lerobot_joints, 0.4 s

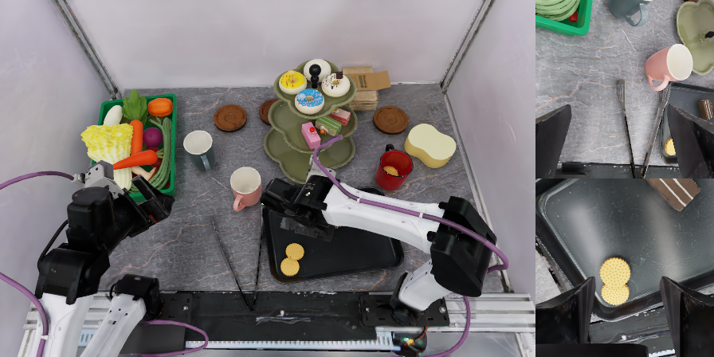R joints 60 89 65 -60 27 74, 177 -83 114, 44 -12 -89, -26 -96 0, 64. L joints -9 26 47 -55 -3 -34, 176 267 230, 83 -8 -55, 22 -87 45, 92. Camera -167 -26 940, 50 5 -86, 2 -100 -5
{"right_j1.pos": 59.7, "right_j2.pos": 88.8, "right_j3.pos": 65.5, "right_j4.pos": -60.4, "right_j5.pos": 26.7, "right_j6.pos": 73.9, "right_grip.pos": 69, "left_j1.pos": -8.5, "left_j2.pos": 25.5, "left_j3.pos": 46.5, "left_j4.pos": -54.7, "left_j5.pos": -2.7, "left_j6.pos": -34.1, "left_grip.pos": 99}

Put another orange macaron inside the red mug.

{"right_j1.pos": 67.2, "right_j2.pos": 93.3, "right_j3.pos": 69.4, "right_j4.pos": -62.6, "right_j5.pos": 29.8, "right_j6.pos": 80.7, "right_grip.pos": 69, "left_j1.pos": -8.5, "left_j2.pos": 25.5, "left_j3.pos": 46.5, "left_j4.pos": -54.7, "left_j5.pos": -2.7, "left_j6.pos": -34.1, "left_grip.pos": 99}
